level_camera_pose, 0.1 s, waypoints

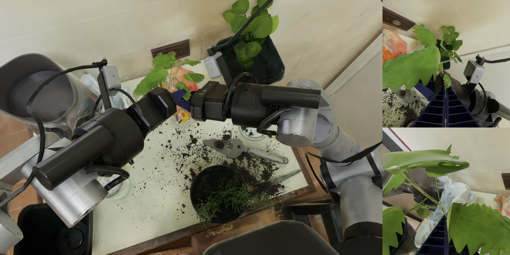R -51 588 278, -91 27 30, 41 57 72, 2. L -19 510 251, 54 44 71, 55 -83 9, 4. Camera 840, 0 95 32, 100 0 0
R487647320409527530541557572002 L495628313554544571555417509004

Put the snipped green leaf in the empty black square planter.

R487647319409528530541556572001 L495628312554544571555417509001
